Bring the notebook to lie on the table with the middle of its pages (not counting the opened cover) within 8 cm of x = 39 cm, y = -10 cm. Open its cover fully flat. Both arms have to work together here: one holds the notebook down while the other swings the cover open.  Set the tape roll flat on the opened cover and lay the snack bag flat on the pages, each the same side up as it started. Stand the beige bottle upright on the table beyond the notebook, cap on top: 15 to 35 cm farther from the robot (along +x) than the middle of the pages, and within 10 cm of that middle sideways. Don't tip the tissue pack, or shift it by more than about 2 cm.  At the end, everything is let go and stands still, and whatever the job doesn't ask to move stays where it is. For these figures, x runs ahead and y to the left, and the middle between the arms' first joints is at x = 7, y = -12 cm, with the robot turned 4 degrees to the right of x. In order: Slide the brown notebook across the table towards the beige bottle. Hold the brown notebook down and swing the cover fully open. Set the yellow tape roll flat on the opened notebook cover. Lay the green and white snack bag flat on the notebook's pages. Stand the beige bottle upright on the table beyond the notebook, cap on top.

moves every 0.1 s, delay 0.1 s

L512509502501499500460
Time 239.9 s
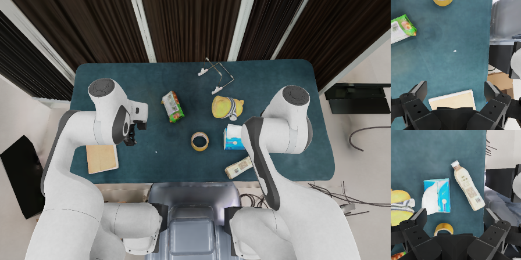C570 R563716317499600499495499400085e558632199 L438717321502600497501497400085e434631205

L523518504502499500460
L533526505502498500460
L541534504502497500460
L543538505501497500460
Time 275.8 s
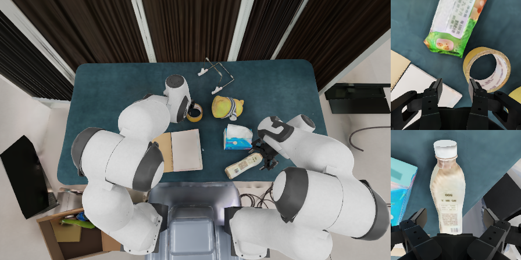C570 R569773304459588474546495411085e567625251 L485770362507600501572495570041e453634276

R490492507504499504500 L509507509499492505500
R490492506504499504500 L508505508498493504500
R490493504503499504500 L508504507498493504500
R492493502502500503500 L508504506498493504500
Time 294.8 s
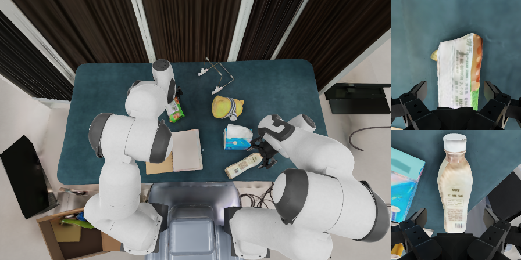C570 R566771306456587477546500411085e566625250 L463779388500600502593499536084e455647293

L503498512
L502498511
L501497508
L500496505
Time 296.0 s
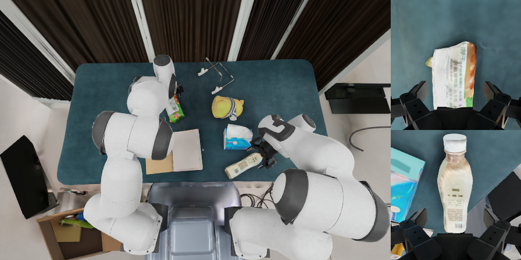C570 R566771306456587477546500411085e566625250 L464779392501600500593499537084e456649295

hold
R496508498 L499506498
R493517496 L499511497500501501500
R489524494500499500500 L499517497
R485528493 L499521498
R487522494 L500516500
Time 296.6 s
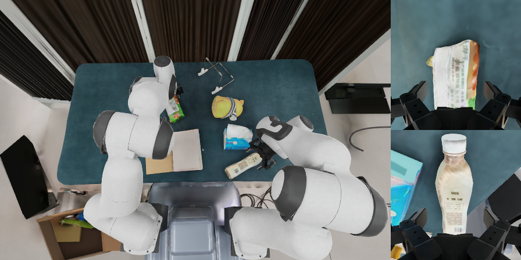C570 R565775305457587476547499412085e566626253 L463781391500600499593501537084e456650296

R488520495 L502516503
R489517497 L503515505503501499500
R489515498 L504514506503501499500
R490511498 L503511506503502499500
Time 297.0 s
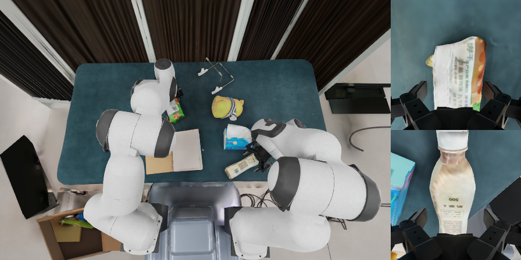C570 R563781303457587475548498412085e565627258 L463786390499600497593502537084e457652298

R490510498 L503510506503502499500
R491509498 L502509506504502499500
R491510498 L502508506504501499500
R491510498 L502509506503501499500
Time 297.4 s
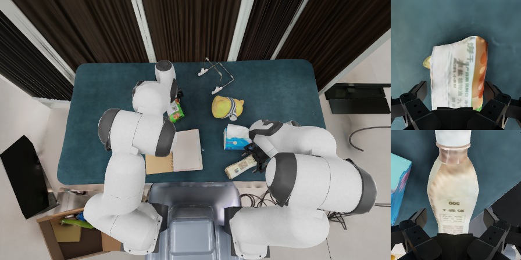C570 R562784303457587475548498412085e565628262 L463789390499600498593502537084e457654299

R490511498 L502510505503501499500
R491509498 L502510505503502499500
R492507498 L501509505503502499500
R494504499 L500508504503502499500
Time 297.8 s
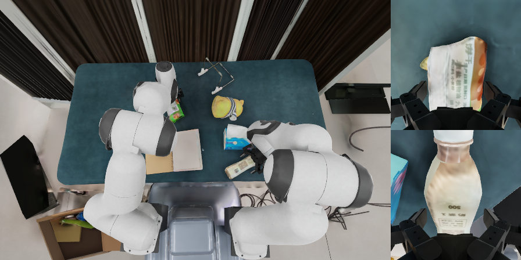C570 R560786302457587475548498412085e564629264 L464790390499600498593502537084e458655300

R495502500 L501505505503501499500
R495501501 L502503505503501499500
R495501501 L502502505503501499500
R496501500 L502502504
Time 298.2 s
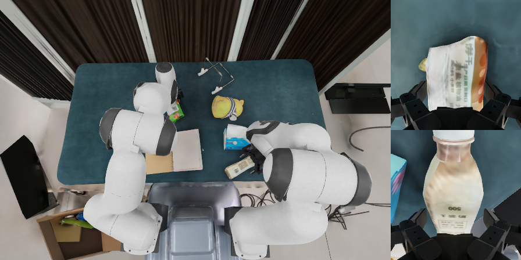C570 R560786302457587476547499412085e564629264 L463791391499600499593501536084e457655300

R498501499 L501502502
hold
hold
hold
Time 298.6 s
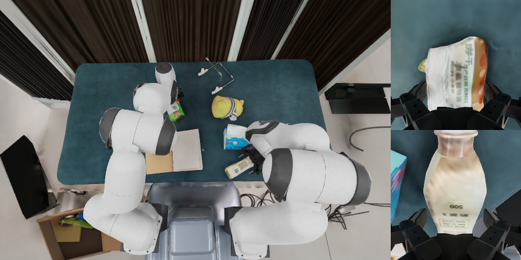C570 R559787302456587476547500412085e564629264 L464791392500600500593500536084e457655300

hold
hold
hold
hold
